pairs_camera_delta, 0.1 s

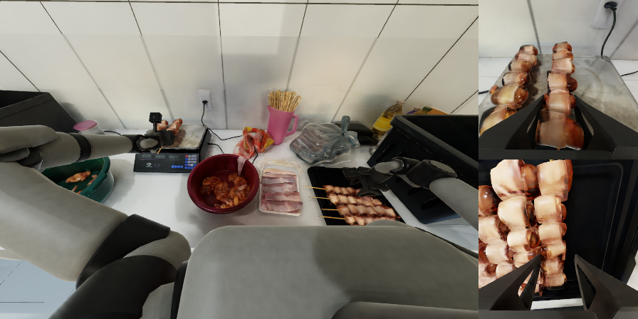R 507 130 582, -12 68 72, 13 -71 69, 57. L -357 -118 680, -1 -27 96, 100 0 2, 47. Base. Camera 539, 1 -70 -71

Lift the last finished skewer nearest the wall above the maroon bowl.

R: position x=+2 y=+7 z=+4 rotation rx=-0.9 ry=+0.2 rz=+0.0 grip=-1 | L: position x=+0 y=+4 z=+3 rotation rx=+0.0 ry=-0.1 rz=+0.0 grip=-5 | base forward=+0 left=+0 turn_left=+0.0
